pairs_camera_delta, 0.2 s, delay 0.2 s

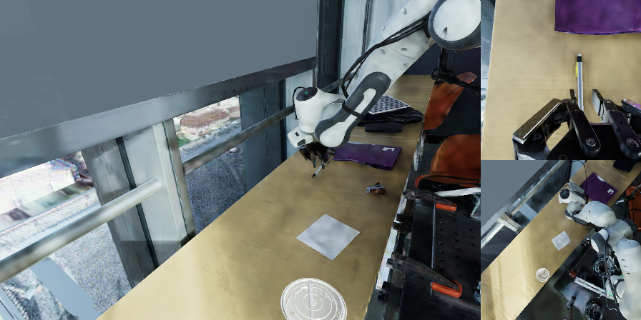R 313 19 1055, 33 66 68, 82 16 -55, 30. Camera 505, -9 -91 -41

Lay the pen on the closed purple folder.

position x=+2 y=+9 z=+8 rotation rx=+0.0 ry=-0.4 rz=-0.1 grip=-1
